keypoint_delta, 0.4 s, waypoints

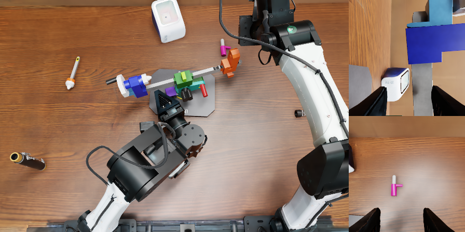R 203 670 467, -2 77 64, 100 0 4, 42. L -45 800 320, -52 3 86, 0 -100 3, 43. Camera 896, 0 95 31, 100 0 0

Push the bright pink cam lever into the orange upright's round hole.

R501501500494498500503499501 L491487518500504499507495504
